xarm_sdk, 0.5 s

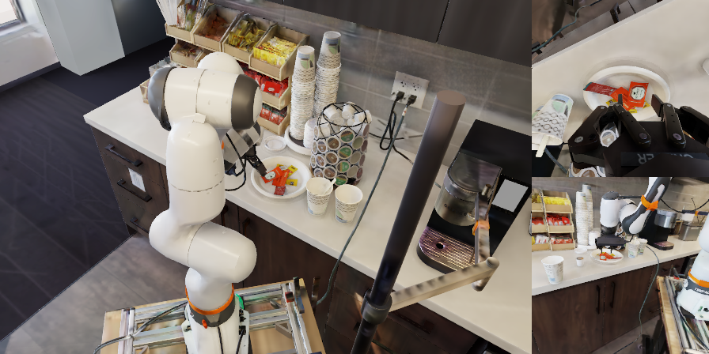R 480 -216 80, 13 -41 -90, 94 34 -2, 54. Camera -578 -31 1022, 73 -14 -67, -19 -98 0
arm.set_servo_cartesian([480.0, -216.5, 80.4, -178.8, 25.3, 110.1])
arm.set_gripper_position(525)

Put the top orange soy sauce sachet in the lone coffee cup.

arm.set_servo_cartesian([489.2, -226.3, 75.7, -180.2, 25.8, 108.7])
arm.set_gripper_position(521)
